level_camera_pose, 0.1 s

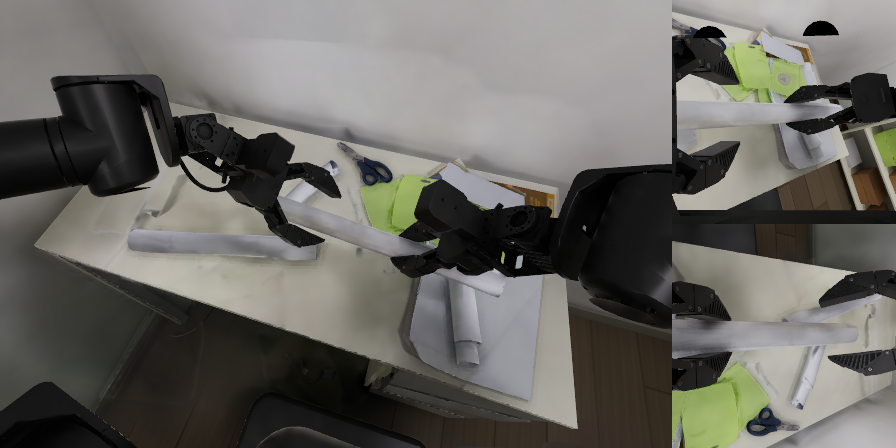R 121 540 256, -45 84 30, 37 -14 92, 38. L -15 496 297, 68 73 -1, -35 32 -88, 76. Camera 701, 0 87 50, 100 0 0
R530635314455584530537486592038 L496624324568573499465532412076

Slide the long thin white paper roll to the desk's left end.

R530635314455584530537486592034 L502631324568573498464531412076
